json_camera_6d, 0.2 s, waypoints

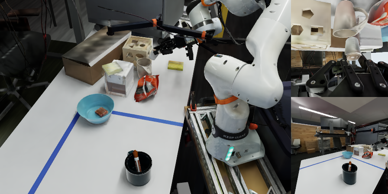R 54 -242 1489, -90 32 30, -3 64 -77, 36. Camera 987, 0 -75 -66
{"arm": {"position": [0.054, -0.242, 1.489], "rotation": [0.440, 0.702, 0.561, -0.029, 0.635, -0.772], "gripper": 0.036}}

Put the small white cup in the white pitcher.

{"arm": {"position": [0.042, -0.246, 1.499], "rotation": [0.408, 0.704, 0.581, -0.057, 0.655, -0.753], "gripper": 0.000}}
